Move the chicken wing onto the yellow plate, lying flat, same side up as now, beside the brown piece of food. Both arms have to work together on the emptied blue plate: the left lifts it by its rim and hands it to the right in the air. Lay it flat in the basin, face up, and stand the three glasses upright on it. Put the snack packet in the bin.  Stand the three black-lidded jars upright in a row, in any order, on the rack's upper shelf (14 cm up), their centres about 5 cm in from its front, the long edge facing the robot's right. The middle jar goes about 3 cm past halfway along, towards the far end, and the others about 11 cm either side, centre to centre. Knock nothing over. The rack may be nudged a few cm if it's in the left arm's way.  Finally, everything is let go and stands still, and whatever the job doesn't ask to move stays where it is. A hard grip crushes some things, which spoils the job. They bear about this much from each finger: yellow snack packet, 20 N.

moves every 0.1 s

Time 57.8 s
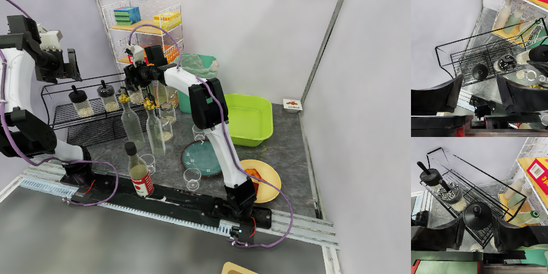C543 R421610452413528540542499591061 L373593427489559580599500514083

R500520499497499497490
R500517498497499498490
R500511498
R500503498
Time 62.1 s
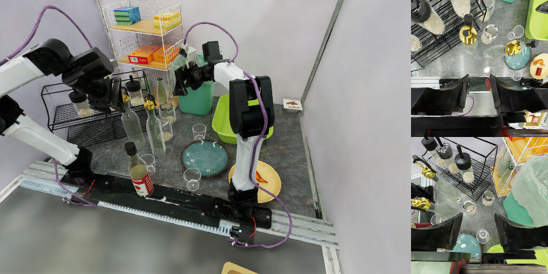C543 R477607437418538542548506588083 L428606395521576561598488482051

R559500438500510495500 L564506475501498500500
R557504438499509495500 L564508476501496501500
R556509437498508496500 L563511477502495503500
R556513438497508497500 L564518478500494502500
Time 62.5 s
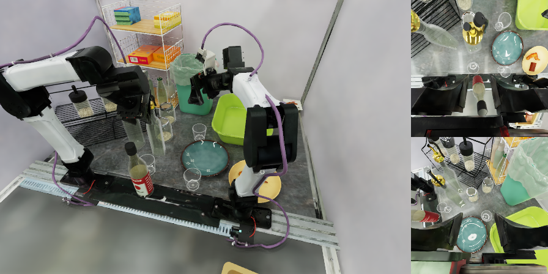C543 R493604420423539551556502583083 L449610386520579559598490480051

R554517437496507498500 L565524478499493502500
R551518436496507499500 L564533481495492498500
R547519435497507500500 L564539482491491495500
R542521435498510501500 L549557492487489495500
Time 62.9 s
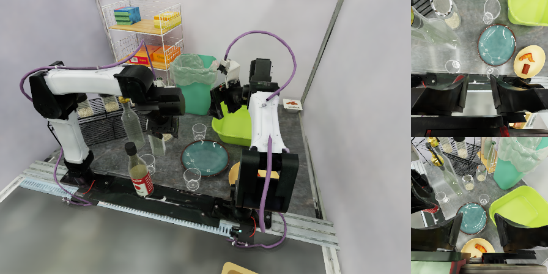C543 R514605400434539565569497572083 L474622379516582556599489487051

R536521435499512501500 L537570500485487496500
R526520443500513502500 L522574508485486496500
R518517452501513502500 L513573515485485497500
R509517466500510503500 L506563515486487497500
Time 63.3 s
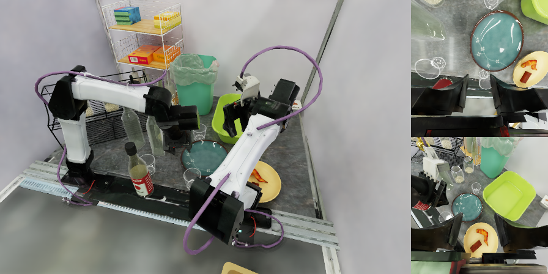C543 R527607384452537580583489554083 L481643382513588546599485502051

R505515475500508504500 L502554514487488496500
R504510485500506503500 L495539513491492499500
R506505492500506503500 L489529512495495502500
R502503496500502503500 L490518507498497504500
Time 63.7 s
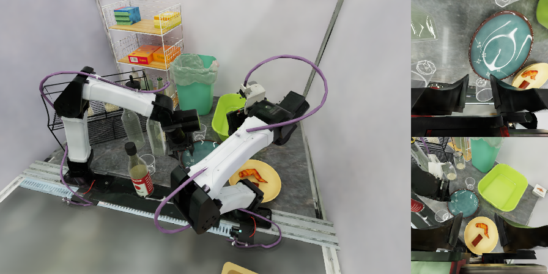C543 R532609380463537585589487544083 L482654387513591539597481512051

R498501498500500504500 L488513502499499505500
R495500498500498504500 L487511500499499506500
R495500499500498505500 L486510500499500506500
R495499500500498505500 L485511500499500507500
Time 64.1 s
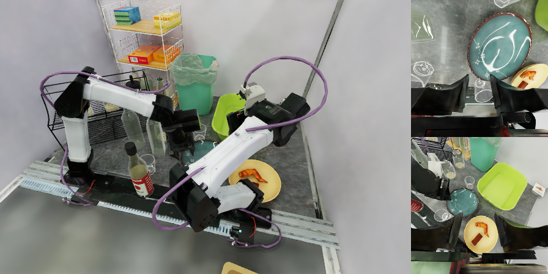C543 R532610379463538585589487544083 L483654387514591539597480512051

R496499500501499505500 L485511500499500507500
R497499501500499504500 L486510500499500506500
R498500501500499503500 L488507500499500505500
L492504500500500504500
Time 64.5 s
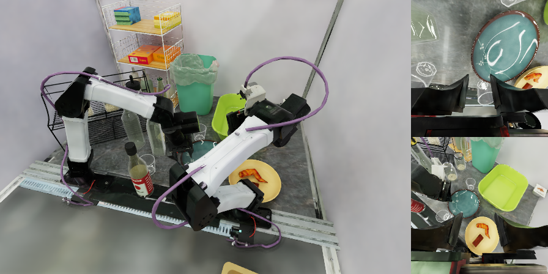C543 R531609379462536585589488545083 L481656387511591539598483513051

L495501500
L497500500
hold
hold
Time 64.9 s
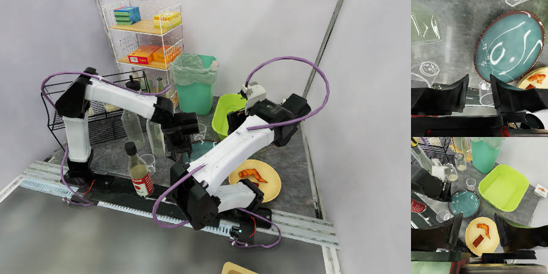C543 R531609379461536585589489545083 L480657387509592538598485513051

L501498500
L502498500
L502498500
L502498501
L502498501
L502498501
L502498500
L502498500
L502498501
L502498502
L502498502
L501499501
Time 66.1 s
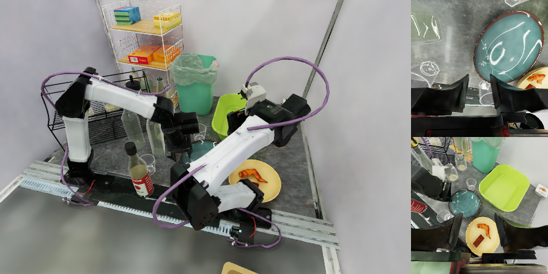C543 R531609379461536585589490545083 L480657387509592538598485513051

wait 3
L503511505500500498500
L506521509500501497500
L505532512
L503539514
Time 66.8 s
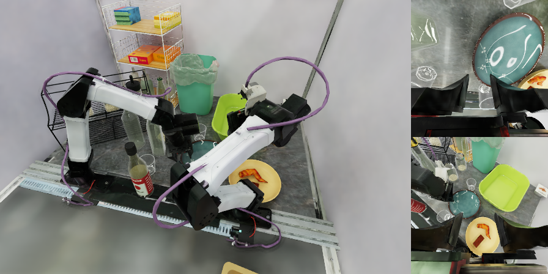C543 R531609379461536585589490545083 L480659389510591539598484512051

L502538512499500500500
L502532510
L500525507499500500500
L497522505498500501500
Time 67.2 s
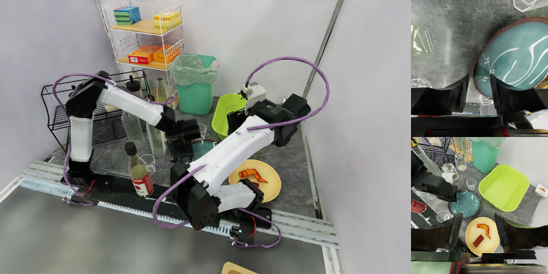C543 R531609380461536585589490545083 L480669393509591540598485512051

L497516502
L495514500
L495514500
L495514500
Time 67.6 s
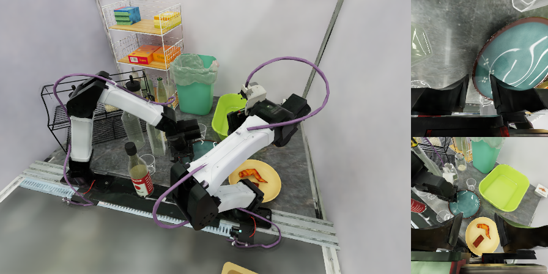C543 R531609380461536585589489545083 L481669393509591540598485511051

L495514500
L495514500
L495514500498499501460
L495514500498499501460
L493513499498499502461
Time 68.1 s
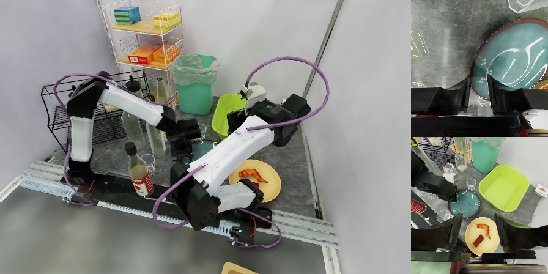C543 R531609379461536585589489545083 L482669393511591540598483511037

L490513498498499504464
L490513498498499504464
L490513498498499504464
L487497497498499504490
L484481496498499505490
L488468495498498504490
L492455494498498502490
